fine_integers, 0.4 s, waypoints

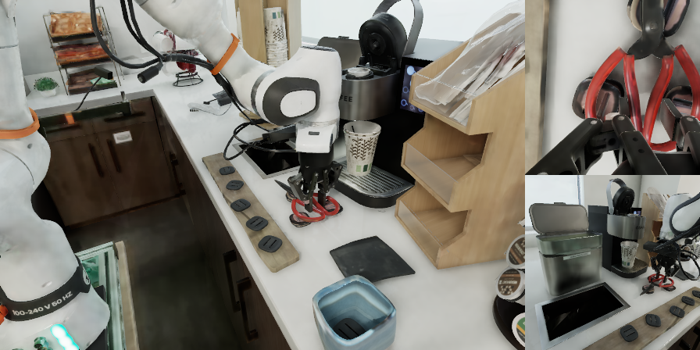R 547 -9 32, -3 0 -100, 99 11 -3, 31. Camera 206 -551 478, 32 81 -49, 91 -42 -9
54730,-929,3246,-20836,-23229,276,3124

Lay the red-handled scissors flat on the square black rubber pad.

55155,-5759,6920,-20867,-23245,166,30
